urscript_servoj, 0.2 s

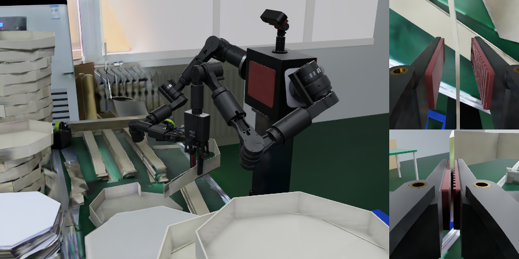R joints -60 74 74 -55 125 98 -105, 338 -17 212, -52 85 0, 85 52 -1, 2. L joints 27 67 -65 -98 -67 126 -102, 427 296 226, 0 0 -100, 46 -89 0, 24. Camera 938 1678 920, -32 -88 -34, -94 34 0
servoj([-1.0526, 1.2934, 1.2951, -0.9522, 2.1772, 1.7065, -1.8413]) # right
rq_move(249) # right
servoj([0.4682, 1.1755, -1.1288, -1.7128, -1.1740, 2.1955, -1.7764]) # left
rq_move(183) # left

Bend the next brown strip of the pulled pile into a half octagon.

rq_move(255) # right
servoj([0.4635, 1.1588, -1.1322, -1.6724, -1.1615, 2.1790, -1.7325]) # left
rq_move(178) # left
